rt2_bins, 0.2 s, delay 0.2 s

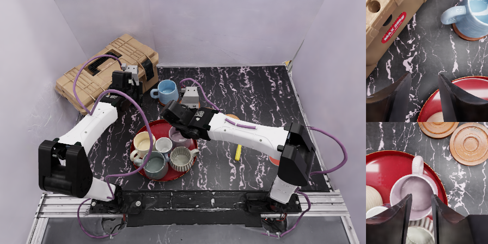R 284 30 173, 76 6 -65, 1 -100 -8, 28. L 401 243 163, 75 -2 -66, -3 -100 -1, 35. Camera -126 22 852, 51 2 -86, 0 -100 -3

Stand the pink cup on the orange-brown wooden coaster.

0 132 142 127 131 132 113 179 113 144 125 129 127 128 155
